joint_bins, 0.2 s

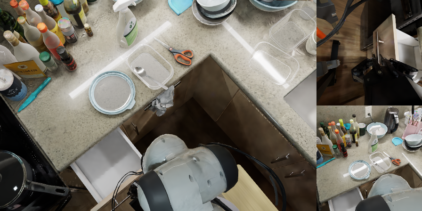R joints -33 29 21 -159 132 146 -65, 295 54 -84, 39 47 -79, 89 1 45, 20. Camera 221 -22 1258, 22 -17 -96, -62 -78 0

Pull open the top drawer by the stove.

121 107 139 119 112 133 154 56
